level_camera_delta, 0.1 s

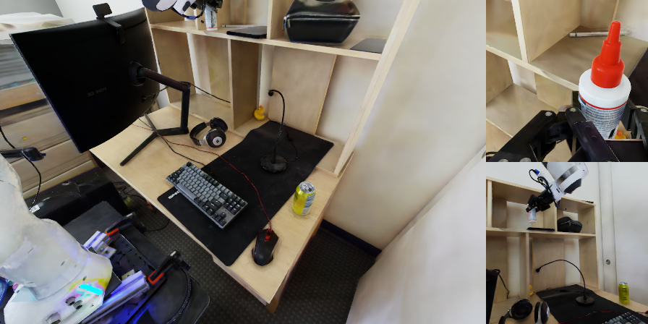R -123 50 927, 12 41 91, 99 -2 -13, 41. Camera 628, 0 65 76, 100 1 0

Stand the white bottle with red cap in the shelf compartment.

R523491577504506501460
